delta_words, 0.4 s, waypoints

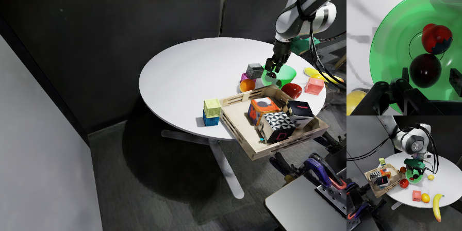R 461 488 739, 0 100 0, -86 0 -51, 61. Camera 546, -6 71 70, 100 8 0

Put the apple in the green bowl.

R right 9 up 60 near 11 tipaway 2 ccw 3 tipleft 3 open 1
